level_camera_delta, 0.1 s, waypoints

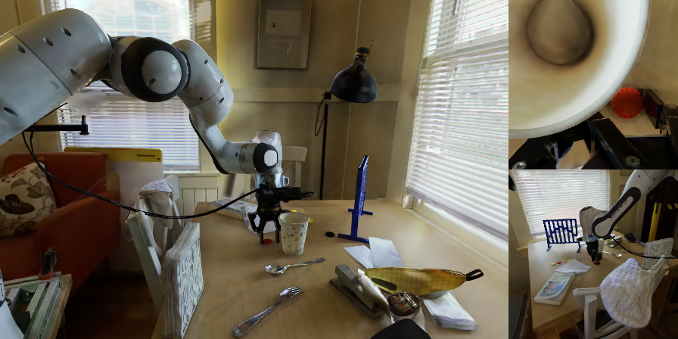R 57 428 845, 4 99 -13, -97 1 -23, 48. Camera 440, 0 23 97, 100 -2 0

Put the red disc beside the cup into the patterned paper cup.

R492501498499500501501
